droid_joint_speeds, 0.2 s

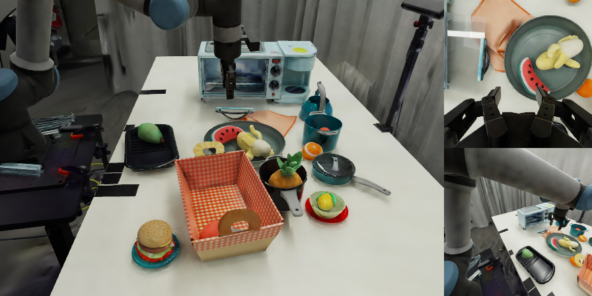R joints -200 -68 91 -112 -82 -17, 641 -51 182, 5 14 -99, -5 -99 -14, 57. Camera 450 -928 542, 16 83 -54, 98 -19 0

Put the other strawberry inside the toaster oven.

[-0.21, -0.18, 0.20, -0.19, -0.56, -0.47, 0.32]
